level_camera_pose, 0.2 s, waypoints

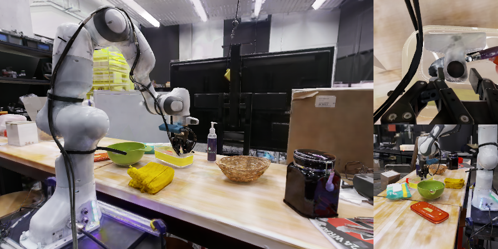R -28 307 976, 0 100 1, -74 -1 67, 43. Camera 340, 0 14 99, 100 0 0
R493577494500600501426499567043

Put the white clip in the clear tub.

R492577493499600500426499567043
